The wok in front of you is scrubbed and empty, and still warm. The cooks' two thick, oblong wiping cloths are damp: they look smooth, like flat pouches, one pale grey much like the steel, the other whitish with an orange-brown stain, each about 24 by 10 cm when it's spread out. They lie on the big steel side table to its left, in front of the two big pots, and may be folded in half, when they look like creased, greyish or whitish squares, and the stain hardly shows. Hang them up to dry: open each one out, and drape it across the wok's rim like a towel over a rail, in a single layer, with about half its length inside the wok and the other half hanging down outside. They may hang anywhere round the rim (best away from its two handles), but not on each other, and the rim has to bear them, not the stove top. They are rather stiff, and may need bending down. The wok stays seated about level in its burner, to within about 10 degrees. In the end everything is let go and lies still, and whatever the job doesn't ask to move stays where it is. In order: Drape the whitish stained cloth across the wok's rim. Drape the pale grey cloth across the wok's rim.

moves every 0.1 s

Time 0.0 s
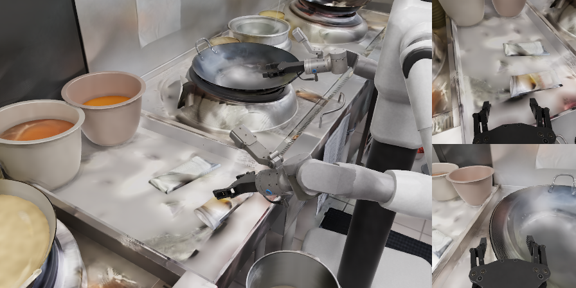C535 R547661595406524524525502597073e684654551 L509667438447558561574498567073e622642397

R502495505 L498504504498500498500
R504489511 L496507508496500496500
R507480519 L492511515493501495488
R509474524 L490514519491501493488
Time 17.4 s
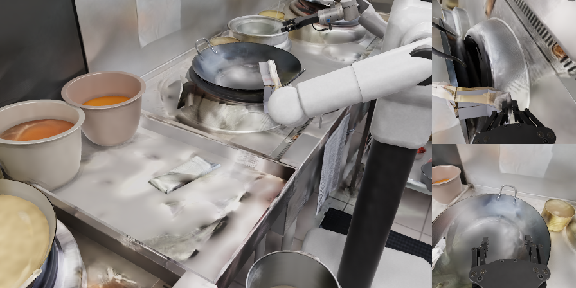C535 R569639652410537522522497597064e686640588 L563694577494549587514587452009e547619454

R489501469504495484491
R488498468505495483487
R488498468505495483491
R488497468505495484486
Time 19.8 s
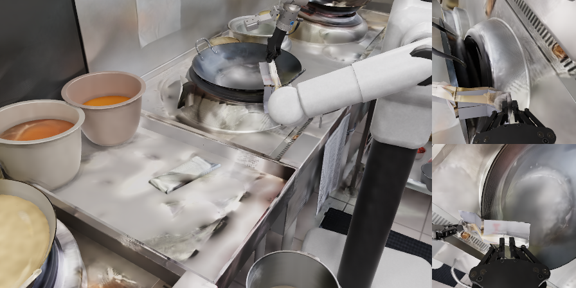C535 R550653599475595520479475594009e636564614 L563694577494549587514587452009e547619454

R497503497
R497505496501500498500e489488491
R500504497e492488493
hold
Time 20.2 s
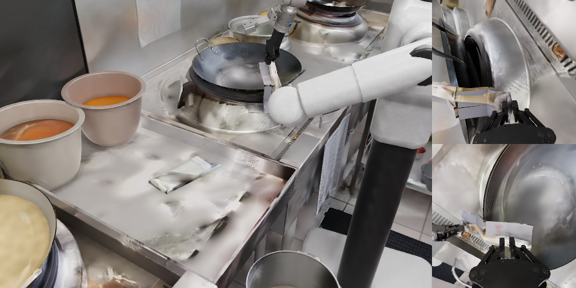C535 R549655598477595521479474594009e633561612 L563694577494549587514587452009e547619454

hold
hold
hold
R498502506502499500500
R497504511503498499500
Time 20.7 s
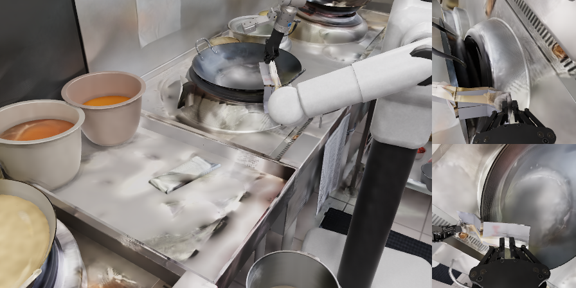C535 R549655601477595523477472593009e632561611 L563694577494549587514587452009e547619454

R497508518505498498500
R495509523507498498500e490498495
R497511520506499498491e490497494
R497510518505499499491
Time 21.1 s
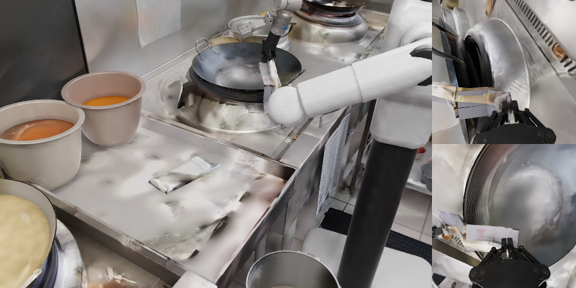C535 R547658608478593530474465590001e630562610 L563694577494549587514587452009e547619454

R498512512
R500515506
R503513504
R505510504
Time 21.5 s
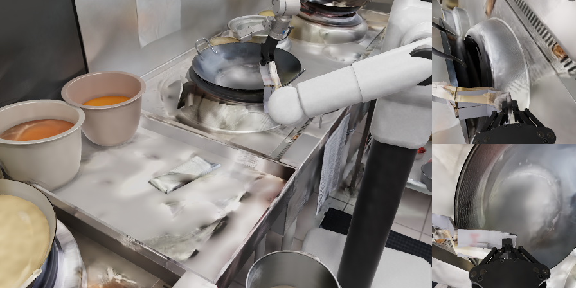C535 R547662611478592531474464589000e629563611 L563694577494549587514587452009e547619454

R509506503
R512503501
R512500500
R512498500
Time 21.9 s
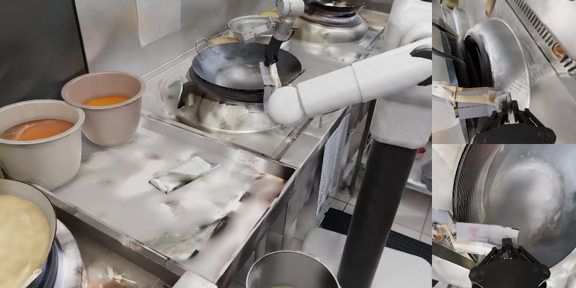C535 R551663611478593531474464590000e633564612 L563694577494549587514587452009e547619454

R512498499
R512499499
R508500499
R507501499
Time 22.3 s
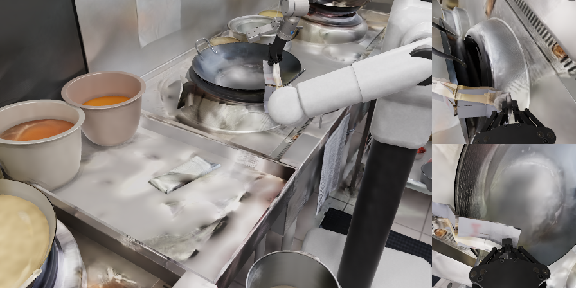C535 R554663611478592531474464589000e635563613 L563694577494549587514587452009e547619454

R508502499
R509502498
R506502498
R506502499
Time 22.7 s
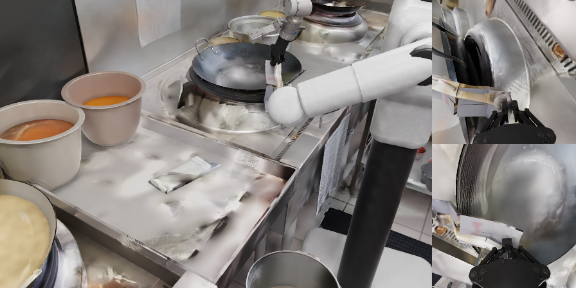C535 R556663611478592531474464589000e637564614 L563694577494549587514587452009e547619454

R507502499
R505502499
R503501499
R502501499
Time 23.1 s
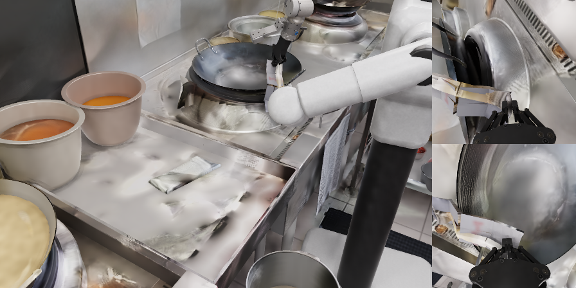C535 R558663611478592531474464590000e638564614 L563694577494549587514587452009e547619454

R502501499
R502501500
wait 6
L501497496
L503494493
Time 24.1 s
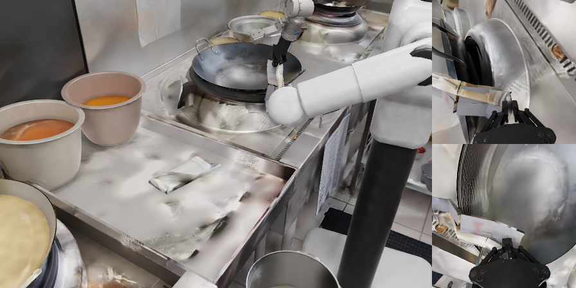C535 R558663611479593531474464590000e638564614 L563693576494549587514587452009e547618453

L504486485
L505480480
L505474479
L505471481
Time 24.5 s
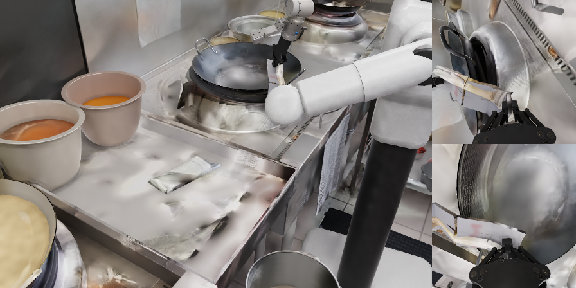C535 R558663611479593531474464590000e638564614 L566685569494549587514587452009e544614446

L504468485
L503467488e497487479
L501464493e498488482
L499462496
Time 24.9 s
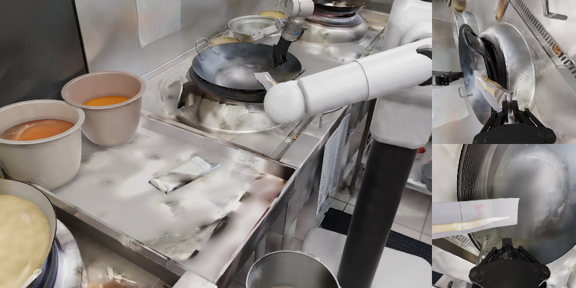C535 R558663611479593531474464590000e638564614 L566672564494549587514586452009e543608439

L500463501
L499465504
L497467508
L496468511
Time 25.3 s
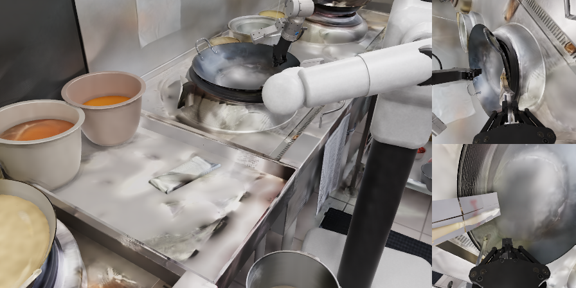C535 R558663611479593531474464590000e638564614 L565658566493549587515586452009e542602438

L498476510e499496503
L500483508e500500502
L501493503
L501498501
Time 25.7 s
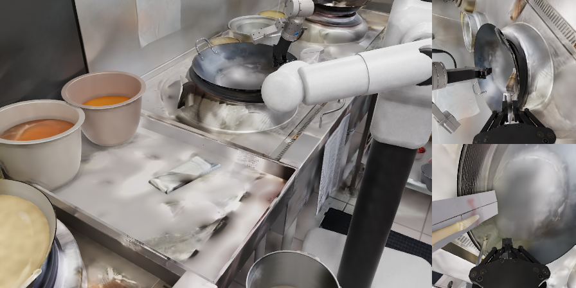C535 R558663611479593531474464590000e639564614 L565653569493549587514587452009e541601439

hold
hold
R499495503499501502514 L500495502
R499490507499501504506 L499490505
R500477515498502508506 L496477512500501499492
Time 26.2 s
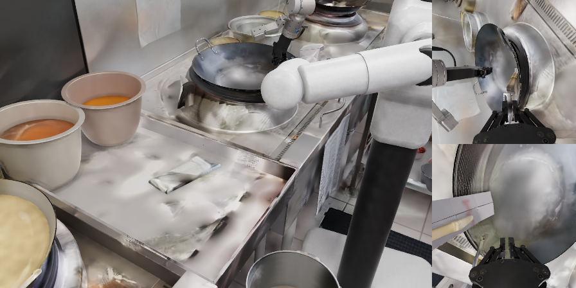C535 R558660613475592530476464590006e643565615 L565650570494550587515586451009e541599440

R501468521496503512500 L493469516
R502465527495504516511e556518511 L490457520502502500492
R503467528494504517510e559526509 L490453520
R505478523494504516514 L488455511e499489502
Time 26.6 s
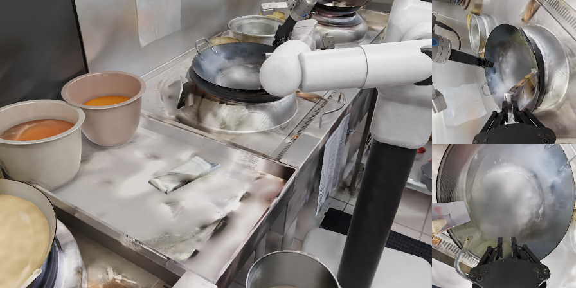C535 R559647624457586526489466593017e664571619 L561634577497549587515586452009e540593443

R505487519495503515510 L490460503501501500493e500492495
R506493514496502511506 L490467499
R506496514496503511509 L488469492
R506496515496503512508 L487469484500501500493
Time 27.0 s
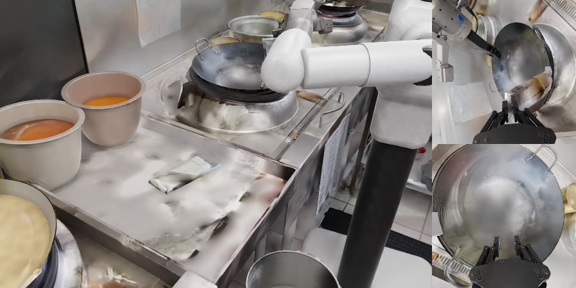C535 R561644632441577524499470595031e680581617 L557620574499550587515586451009e541589438

R508499514495503511505 L488471483
R507498515495503512510 L485480478
R507497517495503513509 L484488472499501500493
R507499515496503511505 L485493475
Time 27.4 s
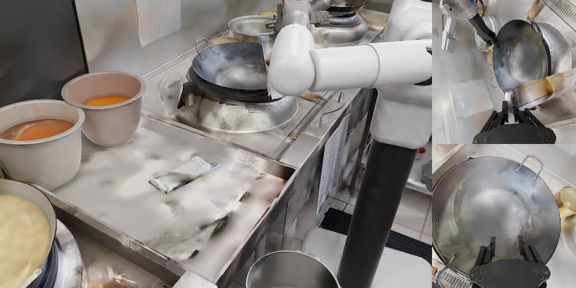C535 R563642637429567522507476597039e689588614 L552614566500550586515586450009e542587428

R507500515497503510509 L485499475499500500493e507508475
R507500514496502510509e516505491 L485506471498501499493e509511472
R508500517496503510506e515502491 L482510469
R507503511498502505500 L488506482499499500493
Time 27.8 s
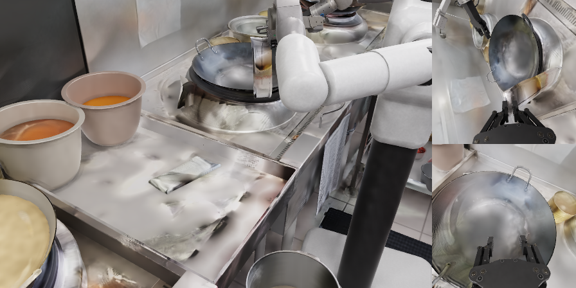C535 R565641643421557521513482597048e695592610 L545616556500552586515585449009e546589418

R507503510497502506508 L489507481498500500493
R505498513497502510508 L487509474498501499493
R509502518496503510505 L481511468497499499493
R506503510497502506500 L488508480
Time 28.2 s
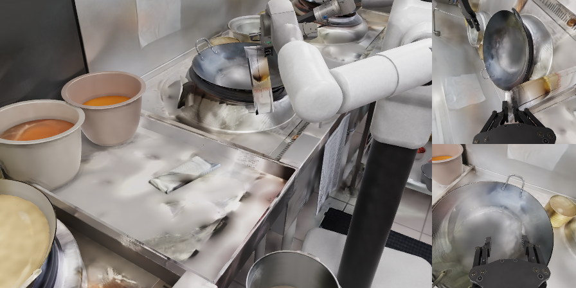C535 R567640648414547521517487598055e699594608 L540619546501554584515583446009e549590410

R506502510497502506509 L488508481498500499493e508507486
R506499513497502509509 L486511474e512508482
R508501518496503510505e503494499 L480512469498499499493
R505501511497502506500e500491501 L488508480
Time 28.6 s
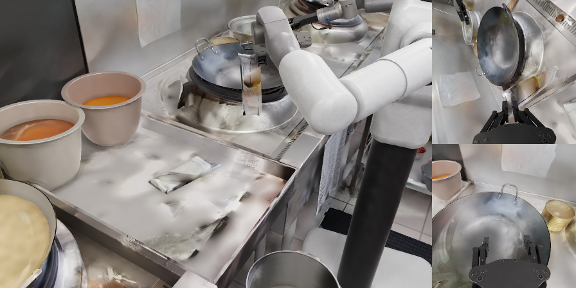C535 R569639653409536522522494597064e700594607 L534622537502556583515582444009e554591403

R505504508498502504507 L489509481497500499493
R504500509498502507507 L488513474496501499493
R506502512497502508500 L482516468495499498493
R504502508498501505500 L489511480497499499493
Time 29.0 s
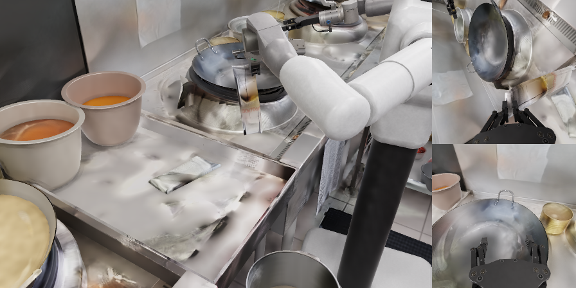C535 R571638657407528523524500597070e700592607 L529627527503561580516578440009e557591399

R502502505499500502500e497493503 L490510481497500499493
R501499503499500502500e496491503 L488514474496501498493
R502503504499501502500 L483517468495499498493
R501503502 L490511480497499499493
